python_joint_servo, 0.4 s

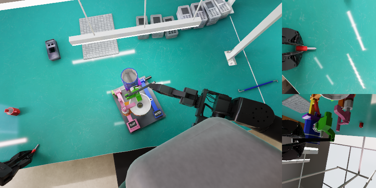R joints 14 -62 20 -137 59 -10 -1, 347 -29 288, 53 85 -9, -11 17 98, 9. L joints 57 80 -3 -61 63 -30 -45, 216 599 15, 45 -41 -79, -60 -79 7, 11. Camera 168 51 861, 27 -6 -96, -21 -98 0
right.servo_j([0.250, -1.088, 0.341, -2.389, 1.032, -0.167, -0.017])
right.gripper.move(0.009)
left.servo_j([1.000, 1.394, -0.053, -1.062, 1.107, -0.524, -0.788])
left.gripper.move(0.011)

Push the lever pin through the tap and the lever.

right.gripper.move(0.000)
left.servo_j([1.109, 1.428, 0.001, -1.080, 1.158, -0.553, -0.775])
left.gripper.move(0.000)
